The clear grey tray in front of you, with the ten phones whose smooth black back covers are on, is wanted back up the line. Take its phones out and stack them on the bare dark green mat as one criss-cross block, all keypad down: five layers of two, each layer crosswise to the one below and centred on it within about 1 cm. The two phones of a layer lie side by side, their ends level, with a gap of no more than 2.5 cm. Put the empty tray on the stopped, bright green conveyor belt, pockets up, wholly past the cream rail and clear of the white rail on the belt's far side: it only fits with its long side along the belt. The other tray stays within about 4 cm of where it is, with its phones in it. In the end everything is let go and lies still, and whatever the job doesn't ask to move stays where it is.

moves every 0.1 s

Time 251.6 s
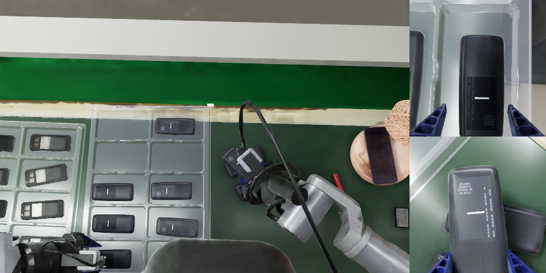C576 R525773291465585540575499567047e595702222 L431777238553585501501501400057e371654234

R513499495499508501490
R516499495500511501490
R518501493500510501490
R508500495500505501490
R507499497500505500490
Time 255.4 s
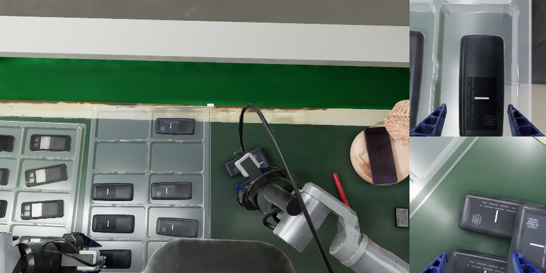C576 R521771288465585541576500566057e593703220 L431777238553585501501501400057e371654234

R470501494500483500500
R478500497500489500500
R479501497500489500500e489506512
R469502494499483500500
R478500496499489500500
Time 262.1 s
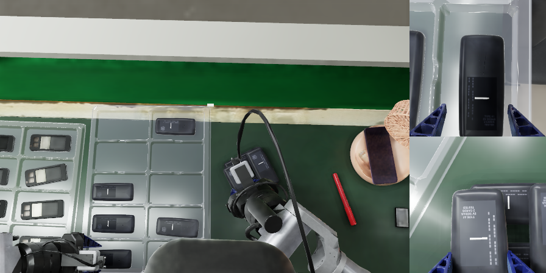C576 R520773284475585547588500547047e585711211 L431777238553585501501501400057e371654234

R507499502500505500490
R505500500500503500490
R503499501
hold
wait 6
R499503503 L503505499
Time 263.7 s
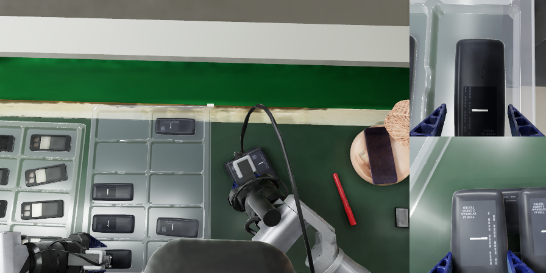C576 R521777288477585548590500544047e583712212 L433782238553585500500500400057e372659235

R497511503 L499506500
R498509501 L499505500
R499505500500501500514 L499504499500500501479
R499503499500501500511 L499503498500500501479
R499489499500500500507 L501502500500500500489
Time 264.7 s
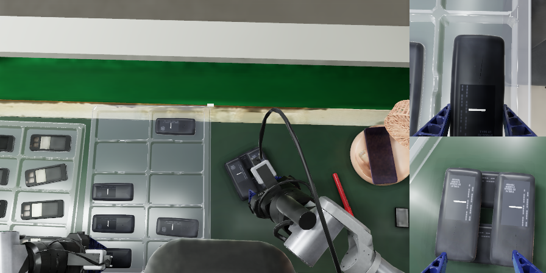C576 R532768282470585543583500556057e598700210 L435775239552585501501500400047e371655234

R533492488500490499500 L521474509
R523495492500493499500 L515482506
R524496491500493499500e517473491 L519493509501498499490e499507495
R528494488499491500500e521462491 L527499513500496500490e499520496
R536494487499491499500 L535498515500495499490
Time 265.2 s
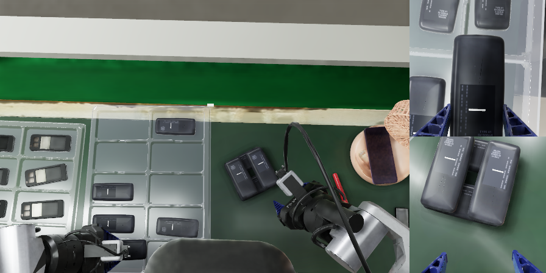C576 R546764276463585537572501569057e610680206 L446770244552585504507500400047e371656233

R524496492500494499500 L524498511500497499490
R525497491500494498500 L523499511500498499490
R529495488499491499500 L528500515500496500490
R536495487499491498500 L535498517501496499490
R525497492500494499500 L523499510
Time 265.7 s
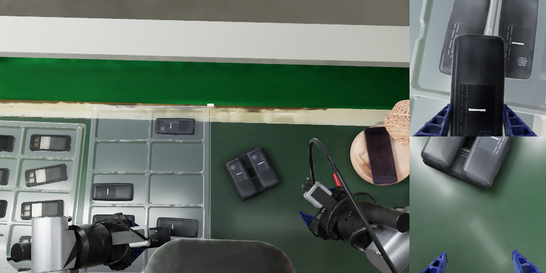C576 R559761270459586531561500579057e617657208 L460770250552585507513500401047e374668237

R525497491499494499500 L524499511501497499490
R530495487499491499500 L529499515500496500490
R538496486500490498500 L535498517500496499490
R526499490499495498500 L522498513e510522504
R514500496 L521499513501497499490e511522503
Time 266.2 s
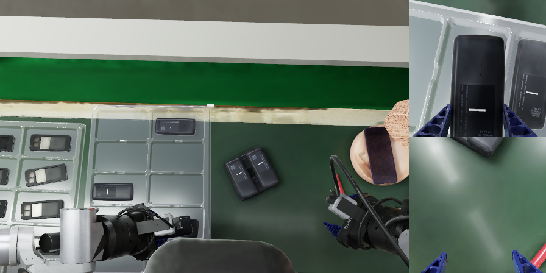C576 R571759265456586525550500587057e616642213 L473769256552585510519500402047e380680241

R504500500 L527501514500495500490
L534499517501496500490
L522499513
L521499513501497499490
L527501516500495500490
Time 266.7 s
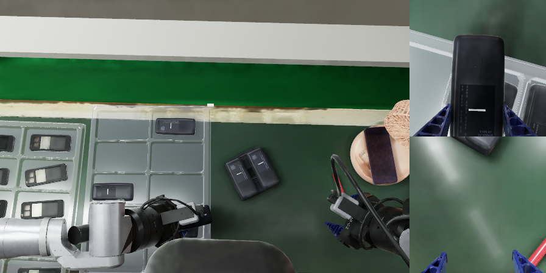C576 R571759265457587525550500586057e616641213 L486770262551585514526500404047e389691246

L534499519500496500490
L521499513
Re501504494 L520499513501497500490e519517502
Re501504494 L527501516500495500490e527521503
L534499517500495499490
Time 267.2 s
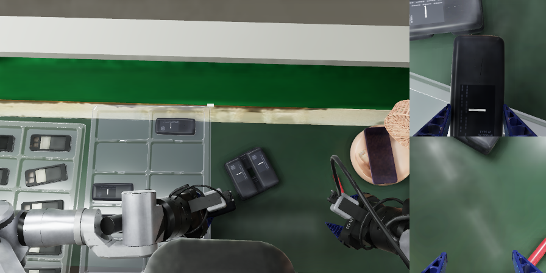C576 R572759265457587525550500587057e616642212 L501769269550585517533500405047e403701251

L520500513501497500490
L521499513501497500490
L527501516500495500490
L532498517500496499490
L520500512500497501490
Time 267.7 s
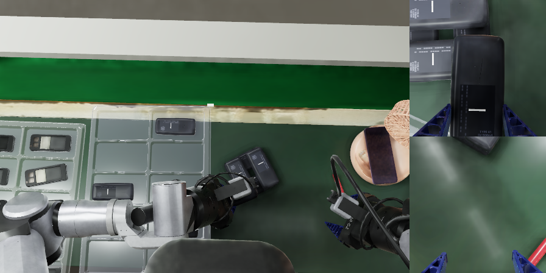C576 R572759265457587525550500587057e616642212 L514769275549585520538500408047e416706255

L516500510500497500490
Re501504494 L516500510500497500490
Re501505493 L515499510
L513499508501498500490
L510500506
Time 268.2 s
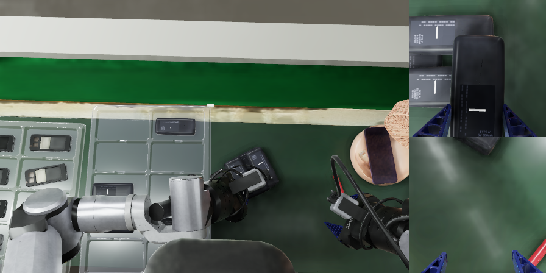C576 R571759265457587525550500587057e617643210 L521770279548585522542500409047e425707257

L508499505
L507499505
L507499504500499500490
L507500504
L506500504500498500490
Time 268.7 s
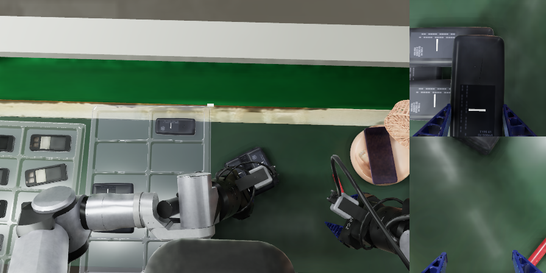C576 R572759265457587525550500587057e617644210 L524770281548585523543500410047e428707257

Re501505493 L505499503
Re501505493 L503499502
L501499502e501496505
Le500497504
hold
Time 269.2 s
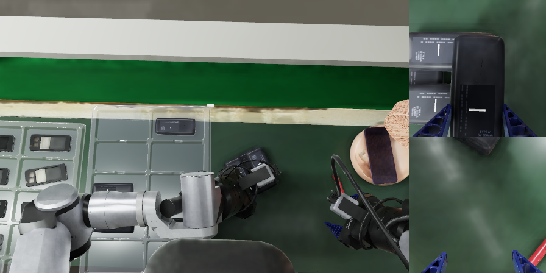C576 R571759265457587525550500586057e617645209 L525769281547585524544500410047e429706258

hold
hold
hold
hold
hold
L505506504
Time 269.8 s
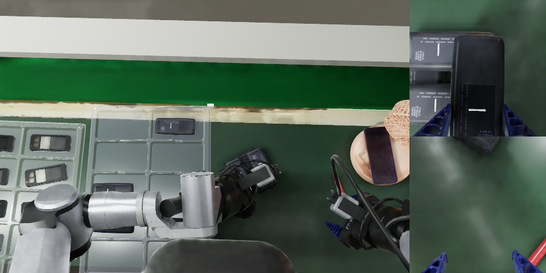C576 R572759265457587525550500587057e617645208 L526770281547585524544500410047e430707258

L509512508500498500490
L508514506
L506514503
L503511501
L500509499
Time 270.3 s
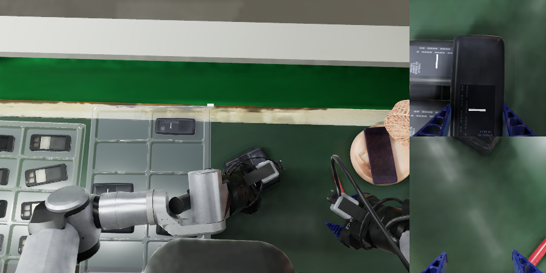C576 R571759265457587525550500587057e617645208 L529776284547585525546500411047e434707258

L500506499500500500514
L500503499500500500511
L501490499500501500507e498493508
L500479498e497490512
L487478497501503500500
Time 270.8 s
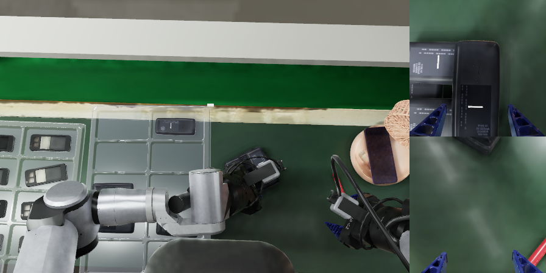C576 R571759265457587525550500587057e617645208 L528771283547585524545500411057e432705260

L474482493500504500500
L474488493500503500500
L475493491500504499500
L468498489500505500500
L465500490500505500500
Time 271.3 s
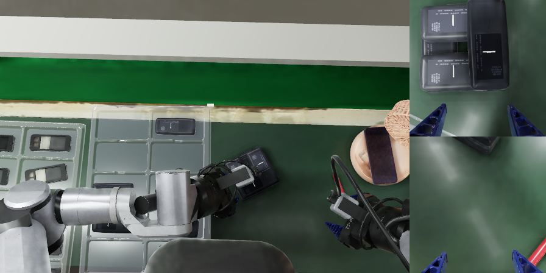C576 R571759265457587525550500587057e617645208 L512767281549585521538501408057e416701259

L481499492499504500500
L480500492499503500500
L472499490500505500500e470492487
L464502489500505500500
L481499493
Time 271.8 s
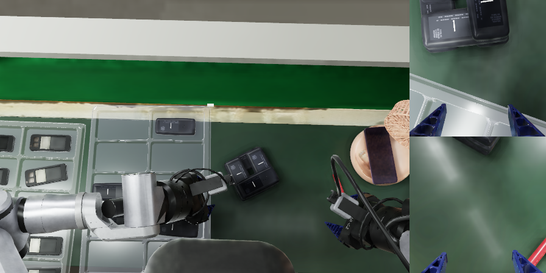C576 R571759265457587525550500587057e617645208 L499768277550585517531501405057e401696255

L479500493500503500500
L472499490500505500500
L464502489499505501500
L480501491499503500500
L479502493500503500500
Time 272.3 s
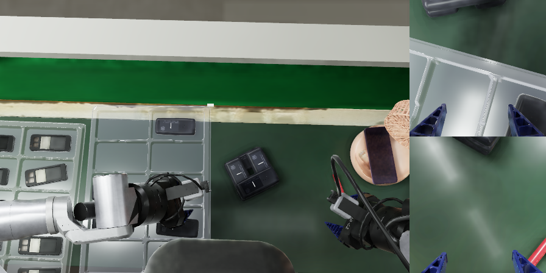C576 R571759265457587525550500587057e617645208 L486767274551585514524501403057e390689251

L472502490500505499500
L464505489499504501500
L480503491e487489488
L480504492499503500500e488489487
L472504490500505499500
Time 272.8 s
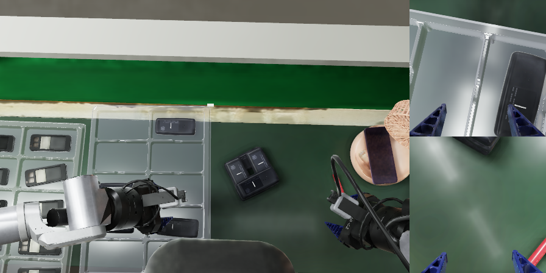C576 R571759265457587525550500587057e617645208 L473769270553584509517501401057e382680245

L463507491500504501500
L477505492
L478506494499502500500
L471507491500505500500
L462509491500504502500
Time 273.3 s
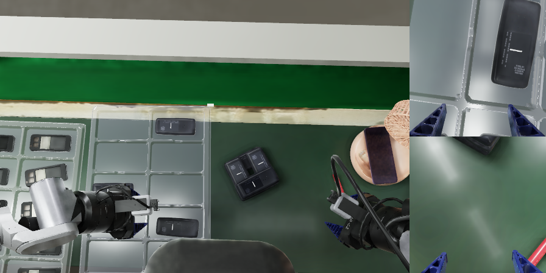C576 R571759265457587525550500587057e617645208 L458772266553585505509500400057e376670241

L478505495
L478505495500502500500
L472506492500505499500
L464509492499504502500
L476505496
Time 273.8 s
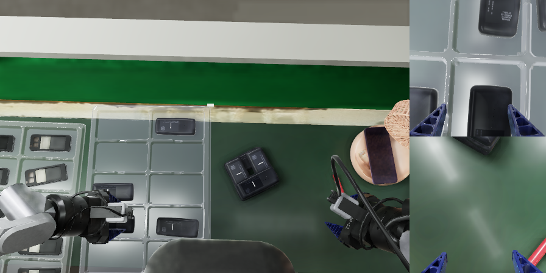C576 R571759265457587525550500587057e617645208 L445775263553585501502500400057e373663239

L482504496500501500500
L483504495500502500500
L481505495500501501500
L486503496500502500500
L488503497
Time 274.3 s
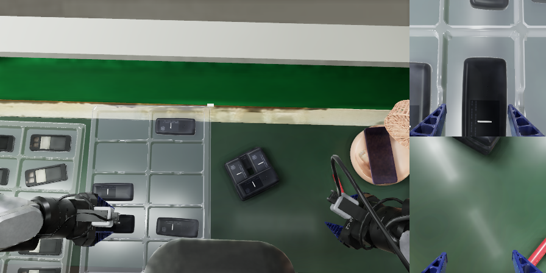C576 R571759265457587525550500587057e617645208 L438776261554584500498501400057e372661237

L489502498
L490502497499501501500
L491502498
L492502498
L492502497
